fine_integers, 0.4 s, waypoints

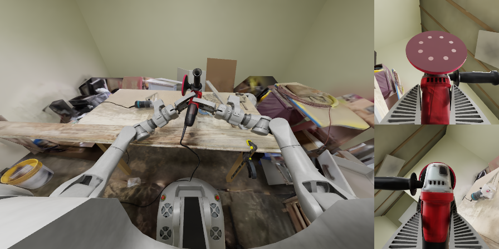R 384 -18 265, 36 92 15, 61 -10 -79, 58. L 408 -2 281, 36 -84 40, -58 13 80, 64. Base. Camera -103 27 552, 74 0 -67, 0 -100 0
38414,-1781,26475,-14571,-2065,-8351,5840,40813,-236,28063,11909,-584,8068,6407,0,0,0

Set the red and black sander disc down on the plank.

38414,-1781,26275,-14603,-2053,-8288,1801,40813,-236,28263,12006,-578,8044,7921,0,1,2
